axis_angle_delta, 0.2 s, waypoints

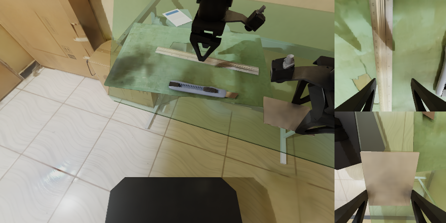R 353 -229 62, -1 0 -100, 95 -30 0, 65. L 559 -72 47, -2 -3 -100, -95 31 0, 53. Base. Camera 218 26 312, 50 0 -87, 0 -100 0

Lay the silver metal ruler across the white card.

right gripper: 5.4
left position: 0.6 -0.4 0.4; rotation: 0.83 -0.44 -0.33 0.9; gripper: 5.4
base: 0.0 0.0 0.0
